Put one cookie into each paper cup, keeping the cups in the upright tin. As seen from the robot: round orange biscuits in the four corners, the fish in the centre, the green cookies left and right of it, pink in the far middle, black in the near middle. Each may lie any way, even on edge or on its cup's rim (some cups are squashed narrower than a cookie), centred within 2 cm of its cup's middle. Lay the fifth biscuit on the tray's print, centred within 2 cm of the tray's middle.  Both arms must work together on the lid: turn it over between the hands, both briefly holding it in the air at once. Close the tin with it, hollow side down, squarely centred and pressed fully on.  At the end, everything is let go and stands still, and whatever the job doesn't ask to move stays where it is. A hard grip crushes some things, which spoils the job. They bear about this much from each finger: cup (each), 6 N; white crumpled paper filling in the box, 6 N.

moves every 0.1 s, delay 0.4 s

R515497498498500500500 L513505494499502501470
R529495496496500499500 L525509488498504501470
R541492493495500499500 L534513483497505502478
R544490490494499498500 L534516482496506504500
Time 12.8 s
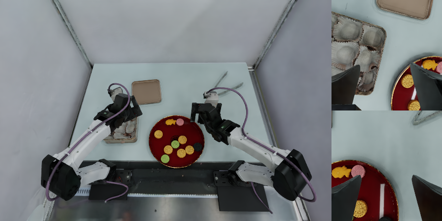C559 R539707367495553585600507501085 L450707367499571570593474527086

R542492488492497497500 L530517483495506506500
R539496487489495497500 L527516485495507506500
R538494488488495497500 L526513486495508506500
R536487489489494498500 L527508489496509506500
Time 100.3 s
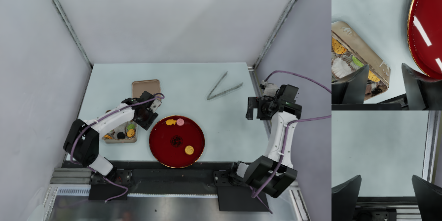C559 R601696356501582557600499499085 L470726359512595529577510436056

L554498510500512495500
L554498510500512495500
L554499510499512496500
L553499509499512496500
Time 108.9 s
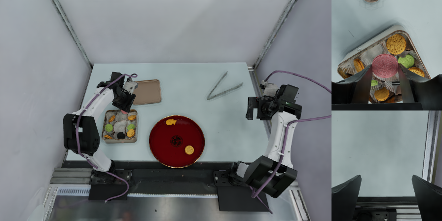C559 R601696356501582557600499499085 L436719379514594531588502452042

L497514505503503496490
L499512507503503496490
L501513506502503496490
L502514504501503496490
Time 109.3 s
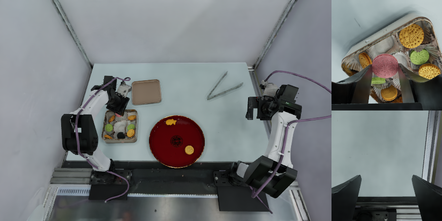C559 R601696356501582557600499499085 L430726376514595528588501453042

L502514503500502497490
L502512502500502497490
L502511502500502497490
L502511502500502497490
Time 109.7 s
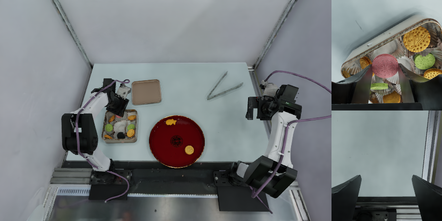C559 R601696356501582557600499499085 L429729377514594531588502453042

L502510501500502497490
L502507501499502497490
L502505501499502497490
L502503501499502497490
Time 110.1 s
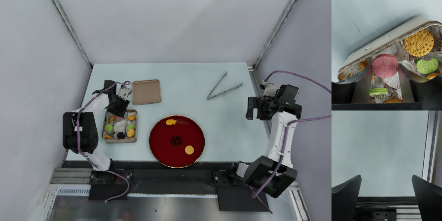C559 R601696356501582557600499499085 L429732377514594531588502452042

L502502501500502497490
L501501501500502497490
L501501501500502497490
hold
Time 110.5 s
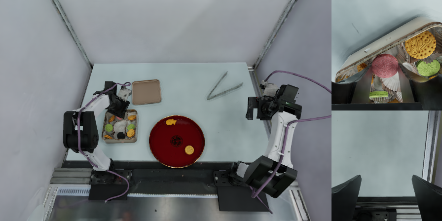C559 R601696356501582557600499499085 L429734377514594530588502452042

hold
hold
hold
hold
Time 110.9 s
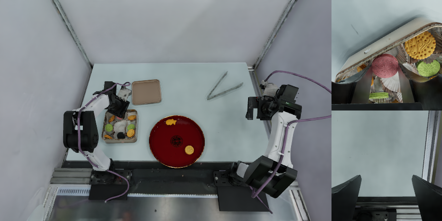C559 R601696356501582557600499499085 L429734377516594530587500451042

hold
hold
L500498500500499500514
L500497501500499500509
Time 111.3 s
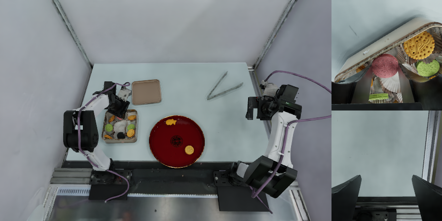C559 R601696356501582557600499499085 L430734377518594530587499450042

L503476500500499500508
L505454500
L519450498500498500500
L532454494501497500500
L538468486499496500500
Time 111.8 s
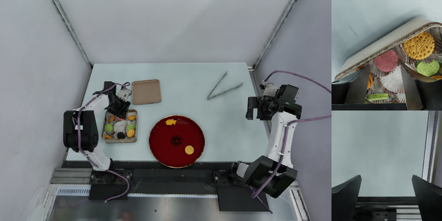C559 R601696356501582557600499499085 L430734377518594530587499450052

L542485483497494501500
L540493487497491502500
L539497491499489502500
L541499493500488502500
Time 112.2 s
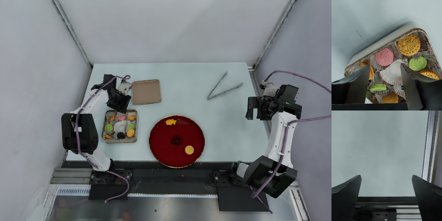C559 R601696356501582557600499499085 L437721379520593532586499449052

L541501495501487502500
L541503497501487502500
L543505500502487502500
L544504502503487502500
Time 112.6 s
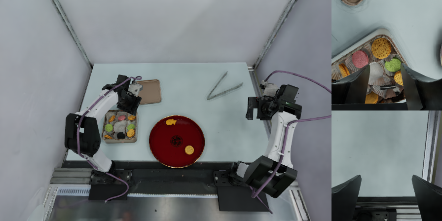C559 R601696356501582557600499499085 L452721374518594529588497453052

L543503503504487501500
L544502503504487501500
L544502503504487501500
L544502503504487501500
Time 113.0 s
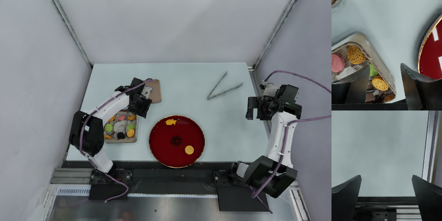C559 R601696356501582557600499499085 L464724371516595528590497457052

L544503502504488501500
L543503501504488501500
L540502502504489501500
L529501502504490502500
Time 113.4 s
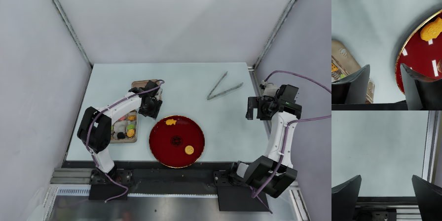C559 R601696356501582557600499499085 L478726370515595529593497463052

L522502501503491502500
L516504501503492503500
L514505501503493503500
L513505500503494503500
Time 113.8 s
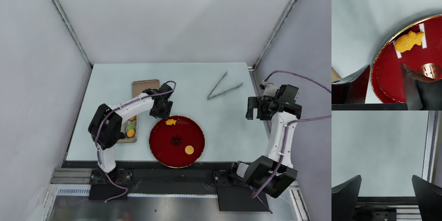C559 R601696356501582557600499499085 L492728370514594530595496468052

L511504500503495503500
L511502501504495503500
L510501502504496503500
L510501502504496503500
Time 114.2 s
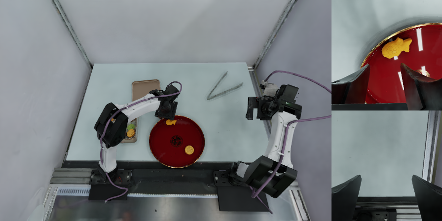C559 R601696356501582557600499499085 L497730369513595530596496472052

L509501502504496502500
L507500502504496502500
L505499502504497502500
L503498503504497502500
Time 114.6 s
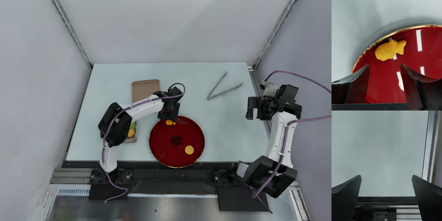C559 R601696356501582557600499499085 L500732369512595530596496474052

L503497504504497502500
L503497504504497502500
L502497504504497502500
L501498503503498502500
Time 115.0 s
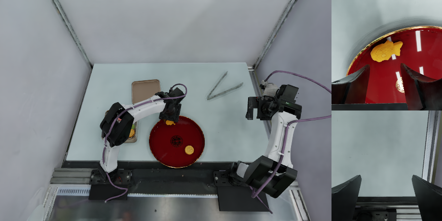C559 R601696356501582557600499499085 L501733368512595530597496474052

L500499502502499502500
hold
hold
L498500498
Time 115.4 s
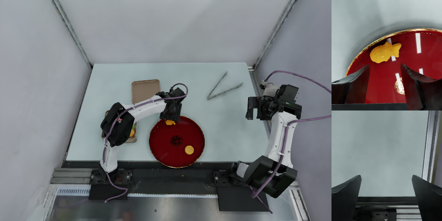C559 R601696356501582557600499499085 L502732369510594533597497476052

L499501498
L499500498
L499500498
hold
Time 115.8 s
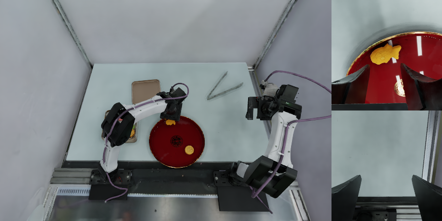C559 R601696356501582557600499499085 L502732370509593534597499477052

hold
hold
L500506499500501500517
L500511499500501500517
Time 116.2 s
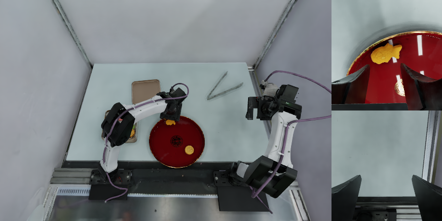C559 R601696356501582557600499499085 L502732369509594534597499477052

L500515499500501500513
L500518499
L500520499
L500515499
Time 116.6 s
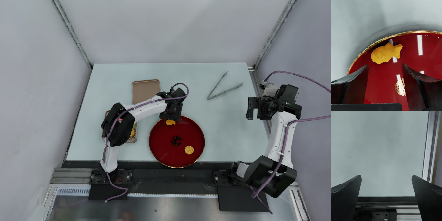C559 R601696356501582557600499499085 L502732369509594534597499477067

L501514500
L501513500
L501515500
L500516499
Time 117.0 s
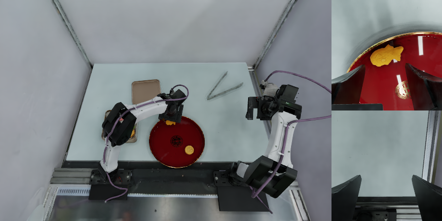C559 R601696356501582557600499499085 L502736369508594533597500477068

L499513499
L499509499
L500507499
L499506499
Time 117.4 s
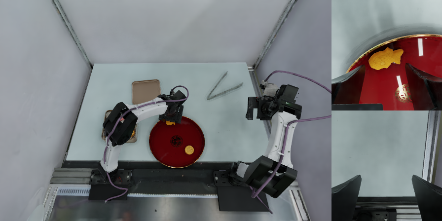C559 R601696356501582557600499499085 L502738369509594534597499477068

L499506499
L499505499
L500503500
hold
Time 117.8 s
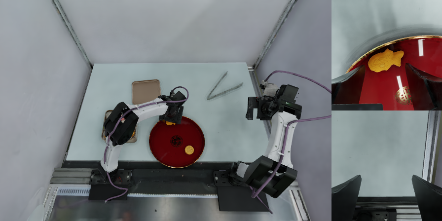C559 R601696356501582557600499499085 L502739369509594534597499477068

hold
hold
hold
L499501499499501500477
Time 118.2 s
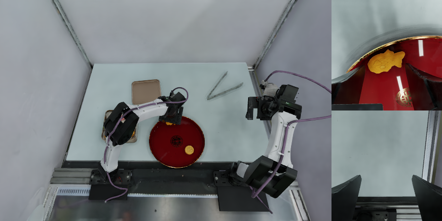C559 R601696356501582557600499499085 L502740369509594534597499477068

L499501499499501500477
L499500499499501500483
L500500499499501500490
L500500499499500500490
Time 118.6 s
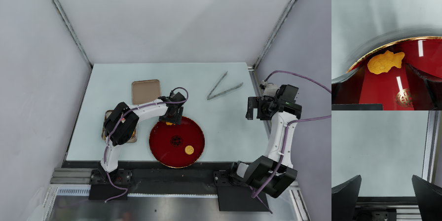C559 R601696356501582557600499499085 L502740369509594534597499476063

L500500499499500500490
L497479500499501500490
L495458501
L479446499500505500490
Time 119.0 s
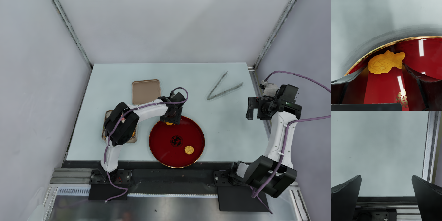C559 R601696356501582557600499499085 L502740369509594534597499476056

L467437500502507498490
L453446498502509498490
L446459497502509499490
L449476494501510500490
L452487492499511501490
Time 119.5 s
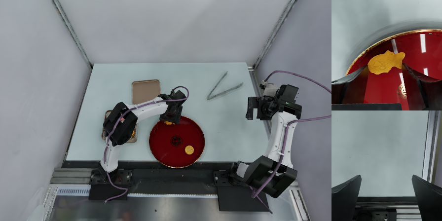C559 R601696356501582557600499499085 L498730368510594532596500471056

L454488493500512500490
L457485496501512498490
L456482497503513498490
L457481498504514497490
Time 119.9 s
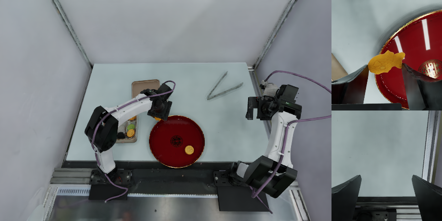C559 R601696356501582557600499499085 L483725367511594531594500465056

L459483497503514497490
L458485496503514498490
L458486495502514498490
L459487493502514498490
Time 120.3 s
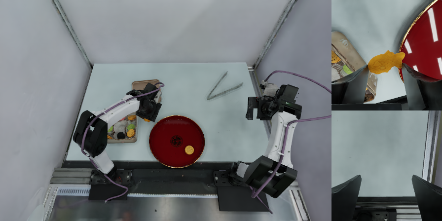C559 R601696356501582557600499499085 L469723366514595528590500456056

L458487492501514498490
L458487492501514498490
L460488491501514498490
L459493490501514498490
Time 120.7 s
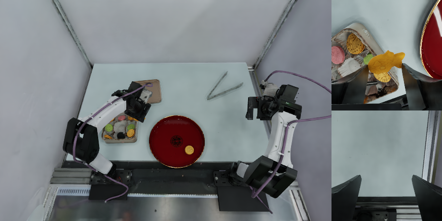C559 R601696356501582557600499499085 L455721365517594528585500447056

L459497489501514498490
L462499489500513498490
L473510491501511498490
L485518493501510498490
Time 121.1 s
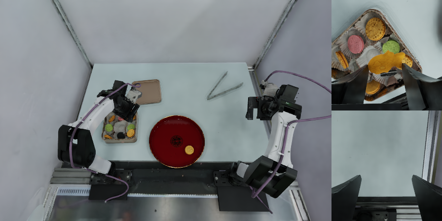C559 R601696356501582557600499499085 L439719364520594526579500439056

L494523494501509497490
L496519501503507497490
L497512506505504497490
L499511507504502497490
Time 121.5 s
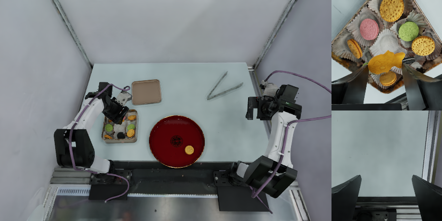C559 R601696356501582557600499499085 L429724361522595522574499433056

L502510506504501497490
L502510506503500497490
L502509504502500497490
L502508504502500497490
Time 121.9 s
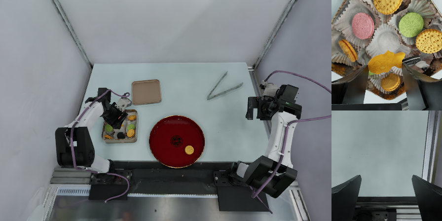C559 R601696356501582557600499499085 L427729360523595521571499430056

L502507504502500497490
L502508503502499497490
L502506503502499497490
L502503503502499497490
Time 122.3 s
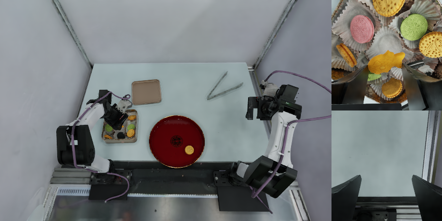C559 R601696356501582557600499499085 L427732361523595522570499429056

L502500503502499497490
L502499503502499497490
L502499502501499497490
L502499501
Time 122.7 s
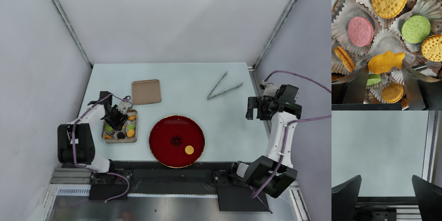C559 R601696356501582557600499499085 L427735361523595522570500429056

L501498501
L501499500
hold
hold
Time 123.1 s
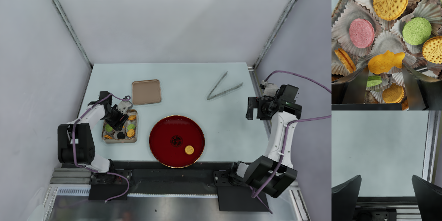C559 R601696356501582557600499499085 L428735361524594523571499429056

hold
L500498500500500500514
L500497500500500501509
L501484500500500500507
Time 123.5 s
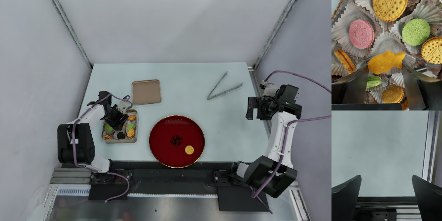C559 R601696356501582557600499499085 L428735361525594524571499429056

L503471499
L511466497496504498500
L520464496493508496500
L526476491489510493500
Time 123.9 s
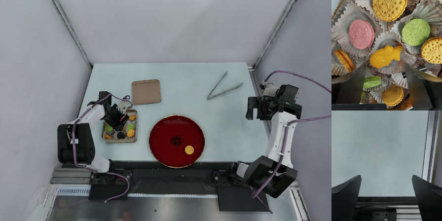C559 R601696356501582557600499499085 L428734361525594523571498429065

L529489485485511493500
L524500482485510494500
L520501484487509495500
L517498488491508496500
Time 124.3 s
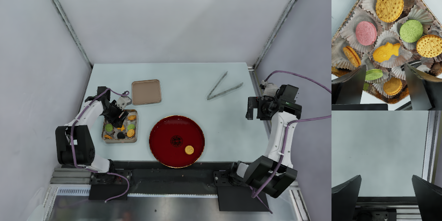C559 R601696356501582557600499499085 L431725363529593522568496427064

L516495492493508496500
L516496494494507497500
L515497494494507497500
L515497494495507497500
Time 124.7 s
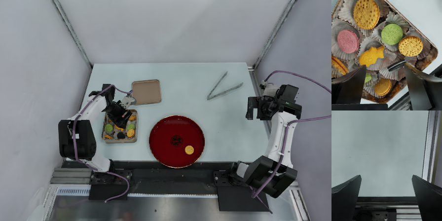C559 R601696356501582557600499499085 L436726359535594507563483424064

L513497494495506497500
L510496495497505498500
L508496497497504499500
L506496497498504499500
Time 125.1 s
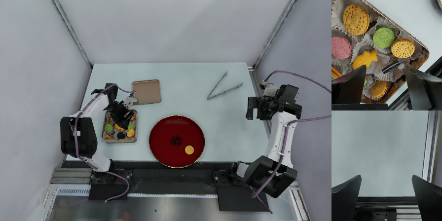C559 R601696356501582557600499499085 L439726358537593502560478423064

L505496498498504499500
L505496497498503499500
L504497498498503499500
L504497498499503500500
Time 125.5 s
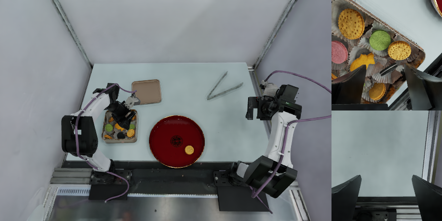C559 R601696356501582557600499499085 L441726358538592500558476422064

L503498498
L501499498
hold
hold
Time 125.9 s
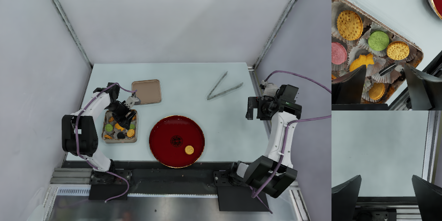C559 R601696356501582557600499499085 L442725358539592499556475421064

hold
hold
L499503501500500500460
L499506500500500500460
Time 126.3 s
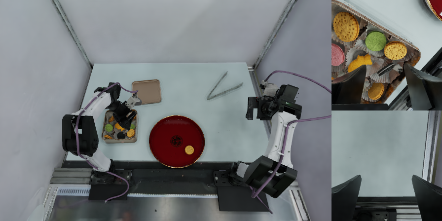C559 R601696356501582557600499499085 L442725357539592497555474421064

L499509499500500500460
L499509498500500500474
L499511498499500500478
L499514497499499500492
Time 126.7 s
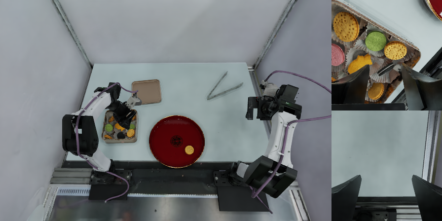C559 R601696356501582557600499499085 L442725357539592497555474421027

L499516498
L499516497
L499516498
L499516498
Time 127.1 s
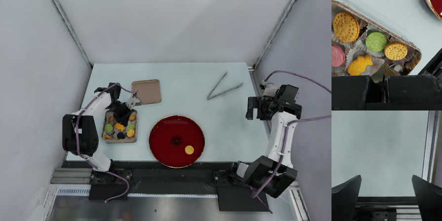C559 R601696356501582557600499499085 L442725357539592497555475420000

L500516498
L500516498
L500516498
L499516498
